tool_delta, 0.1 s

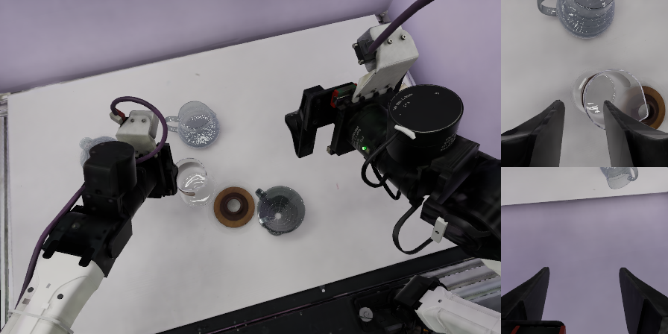R 100 422 234, -43 39 82, -90 -17 -39, 89. L -175 611 207, 13 65 75, 99 -11 -8, 37. Camera 781, 0 95 32, 100 0 0

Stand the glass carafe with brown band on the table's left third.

L499500502500500500499
